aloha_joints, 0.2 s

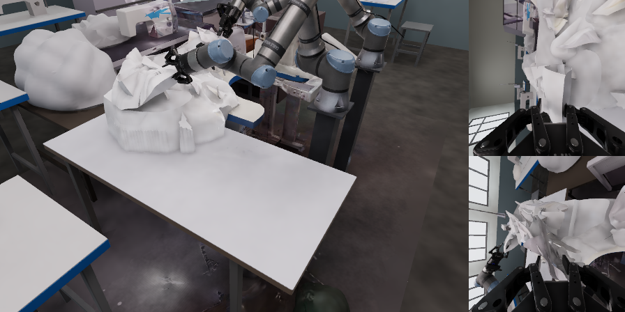R joints -54 -135 -73 -24 128 41, 666 232 300, 1 78 -63, 15 -62 -77, 52. L joints -19 -115 -113 -12 31 141, 535 757 319, 89 -3 -45, -45 -8 -89, 46. Camera -351 1600 810, 44 -66 -61, -83 -56 1
[-0.326, -2.016, -1.964, -0.217, 0.548, 2.454, 0.53, -0.934, -2.365, -1.278, -0.420, 2.239, 0.722, 0.59]

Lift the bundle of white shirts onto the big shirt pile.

[-0.308, -2.051, -1.995, -0.155, 0.528, 2.475, 0.24, -0.934, -2.371, -1.279, -0.425, 2.250, 0.707, 0.26]
